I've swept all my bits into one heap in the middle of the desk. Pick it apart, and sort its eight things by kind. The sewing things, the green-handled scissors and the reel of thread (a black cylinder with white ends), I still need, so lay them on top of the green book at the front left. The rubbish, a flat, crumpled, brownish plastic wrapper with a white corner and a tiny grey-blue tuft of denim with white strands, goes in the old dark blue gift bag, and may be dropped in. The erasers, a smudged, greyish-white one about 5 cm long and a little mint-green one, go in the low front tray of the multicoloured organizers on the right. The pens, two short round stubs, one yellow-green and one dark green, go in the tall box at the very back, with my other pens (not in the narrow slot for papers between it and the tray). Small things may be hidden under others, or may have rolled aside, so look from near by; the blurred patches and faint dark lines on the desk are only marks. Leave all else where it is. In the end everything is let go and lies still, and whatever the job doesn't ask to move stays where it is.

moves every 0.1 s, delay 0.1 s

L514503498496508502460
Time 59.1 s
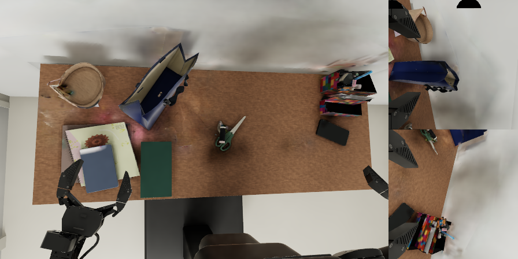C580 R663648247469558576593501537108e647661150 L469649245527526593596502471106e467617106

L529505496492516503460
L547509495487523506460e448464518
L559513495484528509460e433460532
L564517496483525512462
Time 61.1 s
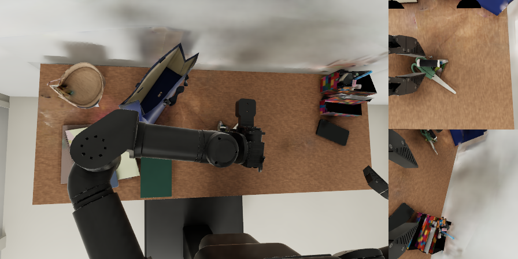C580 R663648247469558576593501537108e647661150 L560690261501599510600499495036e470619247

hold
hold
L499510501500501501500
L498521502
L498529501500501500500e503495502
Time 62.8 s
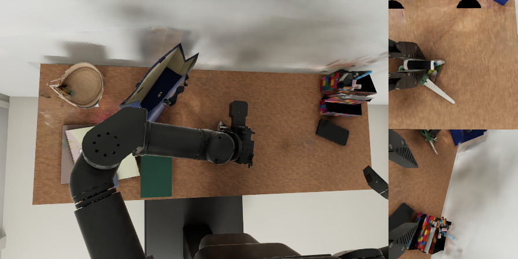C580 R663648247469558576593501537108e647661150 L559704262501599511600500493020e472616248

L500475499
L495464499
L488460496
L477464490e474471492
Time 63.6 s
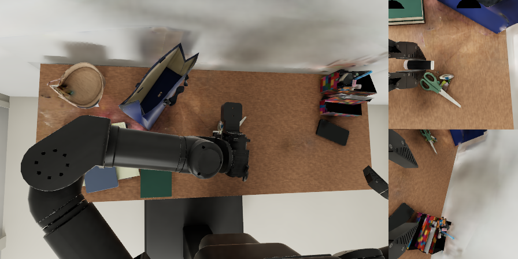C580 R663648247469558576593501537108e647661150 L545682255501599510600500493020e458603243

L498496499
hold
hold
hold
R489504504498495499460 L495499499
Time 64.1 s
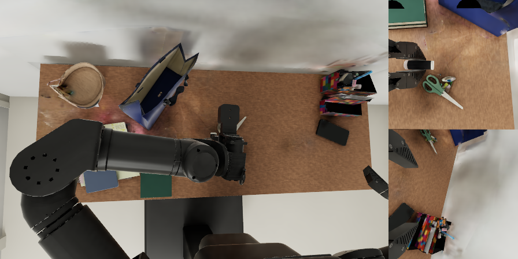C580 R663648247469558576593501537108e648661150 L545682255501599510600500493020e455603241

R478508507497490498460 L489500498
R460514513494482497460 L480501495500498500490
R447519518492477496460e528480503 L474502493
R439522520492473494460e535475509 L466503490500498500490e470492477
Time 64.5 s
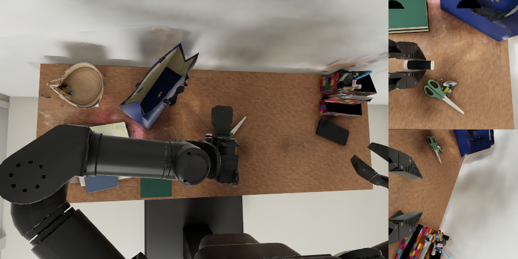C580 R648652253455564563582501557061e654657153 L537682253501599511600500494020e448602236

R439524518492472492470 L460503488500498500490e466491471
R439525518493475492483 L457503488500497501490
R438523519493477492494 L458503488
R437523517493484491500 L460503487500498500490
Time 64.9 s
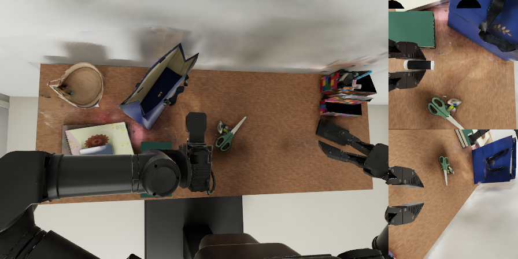C580 R623662261445575537557501582032e666649166 L521683249500599511600500497020e434602223

R438524516494491489500 L461503488500497500490
R437524511496497491500 L469503490
R461511506498502494500 L485502495e491498483
R461511505495508492500e511448570 L487501496500499500490e493497485
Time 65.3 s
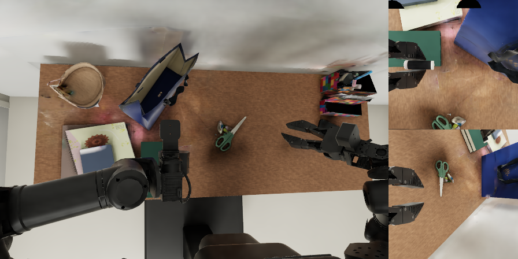C580 R600674266452583529552500586031e671643190 L508683245500599511600500500020e424604208

R453517510492522488500e504434588 L487501497
R433524505488533485500e480448605 L490501497
R427528501482549482500e460463611 L496501498
R429536497475565478500e439479615 L499500500
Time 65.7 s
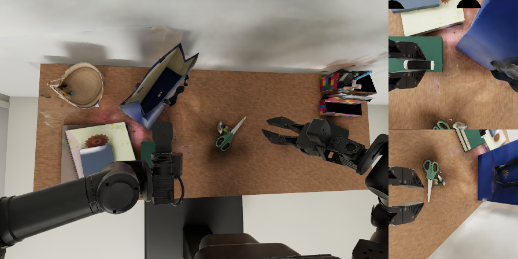C580 R584677270450580533554499584031e670640202 L505684244500599511600500501020e423604205

R435546492466577475500e423480618 L499500500
R443560485456586470500e411463627
R461569478451584466500e411455621
R482579472448578462500e412451611
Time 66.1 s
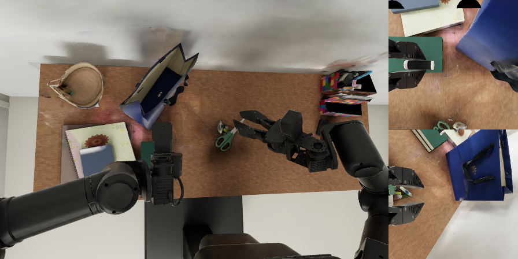C580 R556673275448575542576517563031e659639218 L505684244500599511600500500020e423604204

R511581470452564459500e426455588
R531572472462547460500e443463562
R536549479477528468500e463473537
R520518492493509484500e485486515
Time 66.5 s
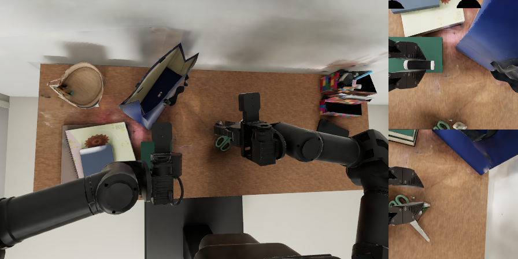C580 R557693267495598520599503510031e645632237 L505684244500599511600500500020e423604204

R505502501500502496500
hold
hold
hold
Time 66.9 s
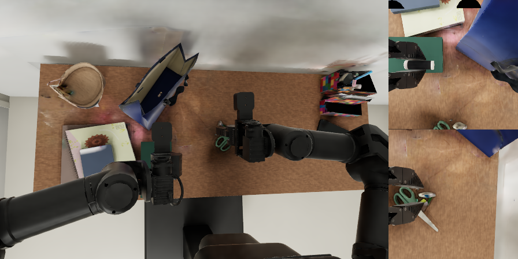C580 R559693268499598519600499508031e641630240 L505684244500599511600500500020e423604204

R498510504 L500509500
R497520508 L500518500
R498528506 L501525497
R499531504e496496504 L501528496
R500524502e497490506 L500523496
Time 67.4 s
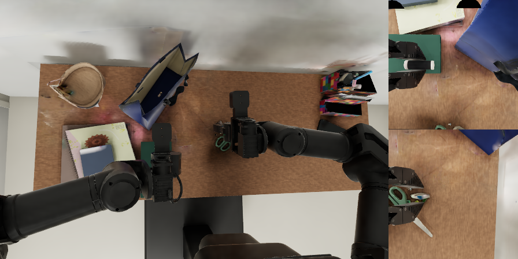C580 R557703270498598520600500508031e640631240 L505692245500599512600500500020e423606206

R503514504 L500516496
R501506503 L500508499
R500502500 L500504499
R499500500499500501469 L501501499499499500514
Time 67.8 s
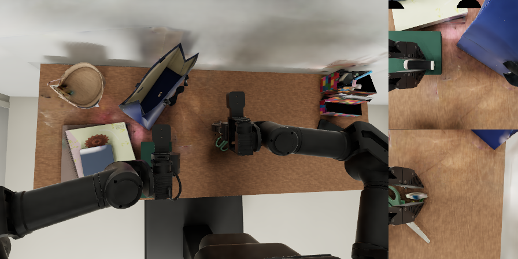C580 R558707272499598520600499508031e639629241 L504696244500599511600500501020e424607207

R499501500499500501469 L501501499499499500511
R500500500500501500480 L501501499500500500508
R500500500500501500491
R500500500500500500491
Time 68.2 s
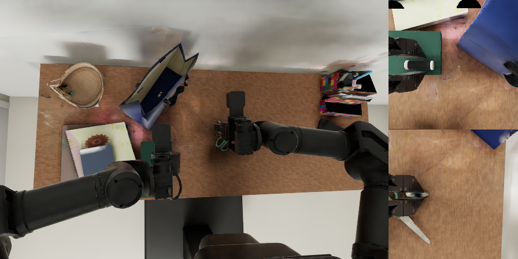C580 R558707272499598519600499507010e639629241 L505696244500599511600500501029e424607207

R500500500500500500491
hold
R500488500 L500495500
R500476500 L500490500
R507465503e510473505 L500483502
R515460505e516466503 L500478503
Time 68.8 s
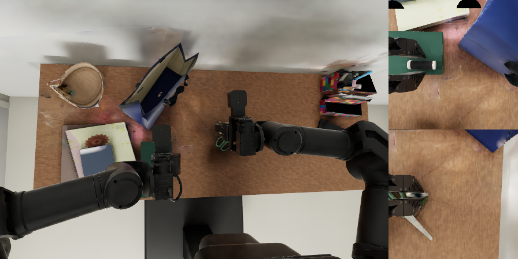C580 R558699270499598518600500507010e642625241 L505693243499600509600500501029e424606206

R529463509 L500477504
R537468509 L500479504
R533477508 L500484503e499490498
R524483507e519476491 L500488503e500490499
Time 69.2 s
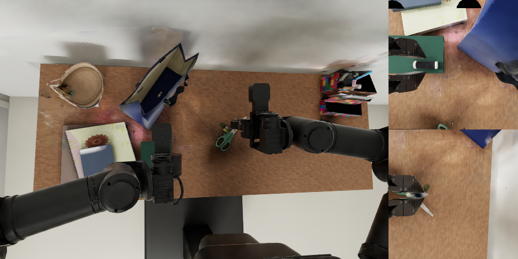C580 R571686273499598519600500507010e650615239 L505685243500599510600500501029e423604205

R512491502e510481496 L500494502
R506495503 L500498501
hold
hold
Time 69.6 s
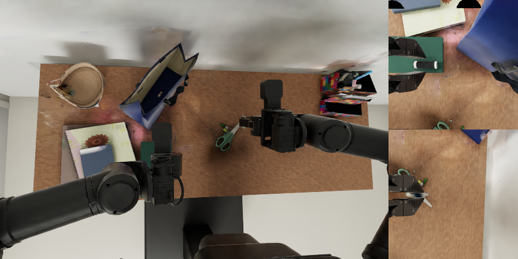C580 R574684274499598520600499507010e654610238 L505684244500599510600500501029e423602205

hold
R506500500499498500491 L503499501500501500522
R512501501499497499491 L506500502500502500522
R528501505499494497491 L511501504501504500517
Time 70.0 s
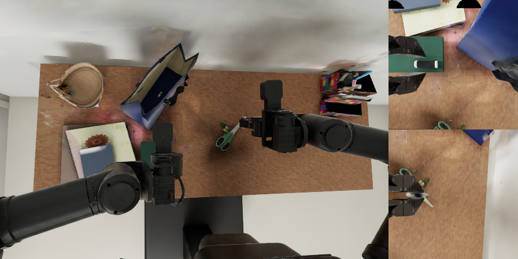C580 R576684274499598519600499510010e656609236 L506684243500599510600500500045e424601207

R539501505498489496491e519484486 L515502506502505500507
R555500509498487495491e523483481 L522504507502507500500
R564500511498485494491 L527504508501508500500
R568501512498484494491 L531505509502510500500
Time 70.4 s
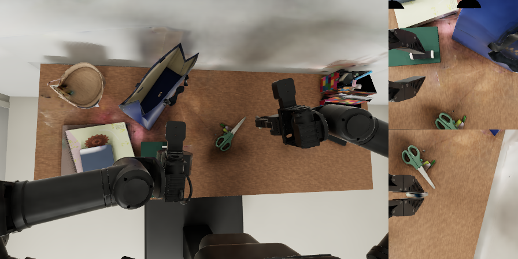C580 R596685276502599515595493532010e663605231 L515685246501599513599500490051e430598217

R566501510499483493491 L533505510502510499500
R566500510499484493491 L533505509502510499500e530489532
R565500510499484494491 L533505510502511500500e531491531
R566499511501484493491 L533505511502511500500
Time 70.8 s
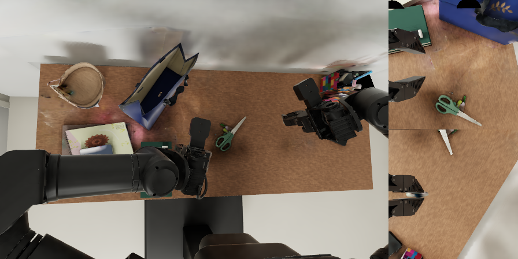C580 R623686279507599514581486556010e669603223 L529687249504599515597500474051e442595230

R565500508500483493491 L535505511502510499500
R562501506500482494491 L534505510503510499500
R568501507501480493491 L534505510503511499500
R581499507501477491491e528492443 L535506510502511499500
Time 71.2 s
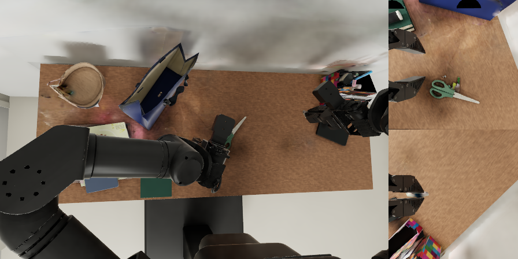C580 R643688283511598517568480570010e675603215 L543689253508598517591500459051e455594240

R591497508502473490491e530497431 L535505511502510499500
R598495505501468488491e529505421 L534505510502510499500
R606497499500464486491e525510417 L533505510502510499500
R610500491498462484491e520510420 L528504509501508499500
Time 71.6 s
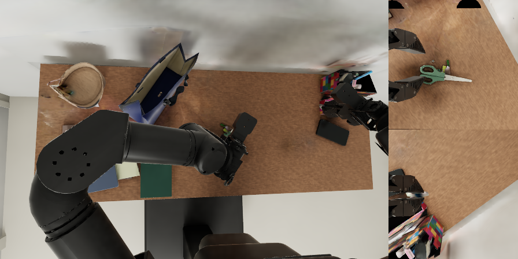C580 R662686293510595529554470579010e681603201 L557692257512598519584500445051e467594246

R614505481496464481491e514508429 L524503508501507499500
R596511473494474483491e508506448 L517502506501505499500
R567510477495484489491e504504469 L512501504501503500500
R532505490499495497491 L508501503
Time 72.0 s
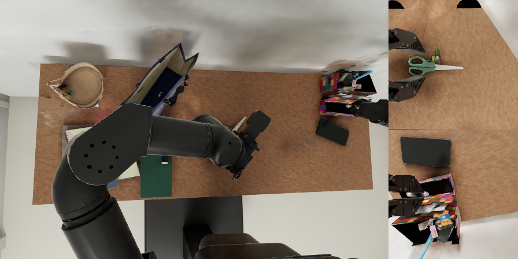C580 R694688288516594531518467592010e685605184 L564693259514597519579501439051e474594248

R512499502501497499491 L507501502500502499500
R507499502 L504501501
R504499501
hold
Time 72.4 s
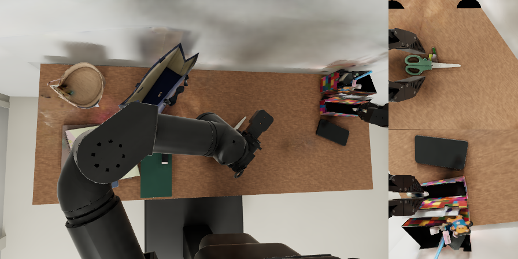C580 R696688288516594532516466593010e685605183 L566693260515597519578500438051e477594249

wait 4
R500509503 L502510503497500502500
R499518506 L505521505495500505500
R497527506 L504529507496499504500
R497530505 L502532506497499502500
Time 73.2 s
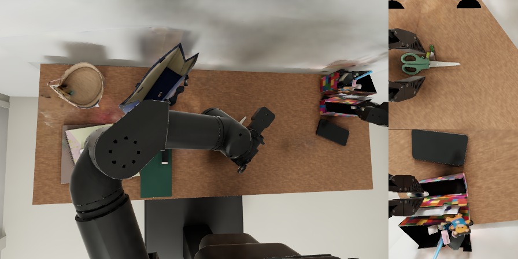C580 R696693292516593533516464592010e685605185 L569699261512598514578500437051e481597250

R498526501 L499525504e505524502
R499521498 L500517502e501521501
R499512497 L501508500
R499505497 L500502500
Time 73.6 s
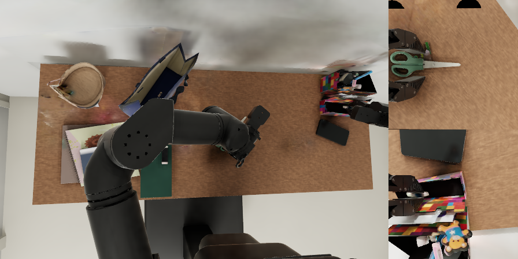C580 R696700292517593533515465592010e684606189 L568707262510599512578500438051e484604251

R499502498499500500514 L500500501500500500460
R499502498499500500507 L499500501500500500460
R499502499500500500505 L499500500500500500460
R499502499 L499500500500500500463
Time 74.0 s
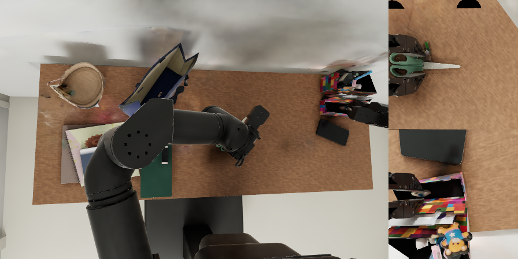C580 R696700292517593533515465592016e684606189 L568707262510599512578500438037e484604251

R499502499 L499500500500500500463
L500500500500500500463
R500495499 L500488500
R500489499 L499475500
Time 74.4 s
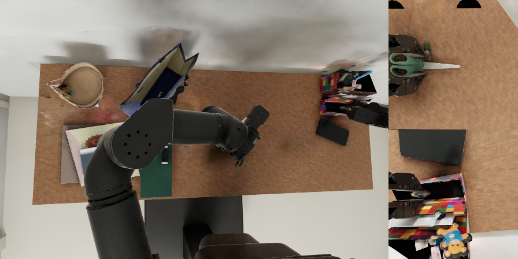C580 R695701292516593532515466593016e684606188 L568706262510599511578500438037e482602251

R501481498 L494464500
R501474497 L488460497
R501474496 L476464491e468485492
R501475496 L468468487e461487488
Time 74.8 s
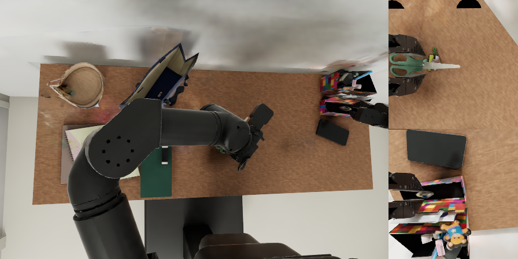C580 R695693289516594531515466593016e685605185 L562692260510599512578500438037e475596249

R501481497 L473477487
R501485499 L481483491
R501492500 L490491495
R501496502 L497496499
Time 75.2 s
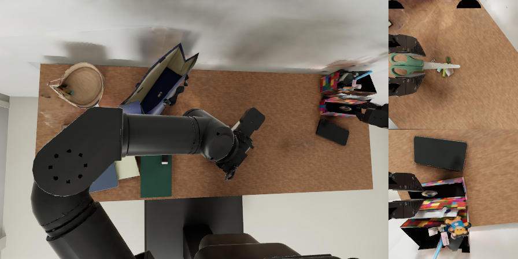C580 R695688288516593532515466593016e685605182 L553685256510599512578500438037e465593245

R501498501
R501498501
R501498501
R501498501
R501498501
hold
